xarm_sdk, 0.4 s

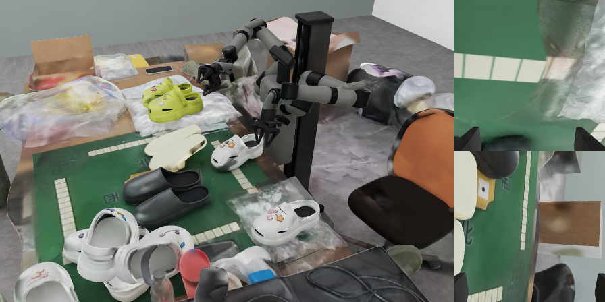R 359 -13 264, 72 61 -32, 34 9 94, 68. L 216 304 150, 27 25 -93, -30 94 16, 50. Camera 798 1497 1013, -28 -78 -56, -94 34 0
right.set_servo_cartesian([359.3, -13.1, 264.1, 109.0, -8.1, 127.4])
right.set_gripper_position(640)
left.set_servo_cartesian([215.6, 303.6, 150.3, 170.1, 18.9, -165.6])
left.set_gripper_position(468)

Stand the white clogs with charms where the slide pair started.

right.set_servo_cartesian([359.4, -13.4, 264.2, 109.0, -8.1, 127.3])
right.set_gripper_position(644)
left.set_servo_cartesian([211.1, 369.6, 146.2, 166.8, 18.1, -164.9])
left.set_gripper_position(470)
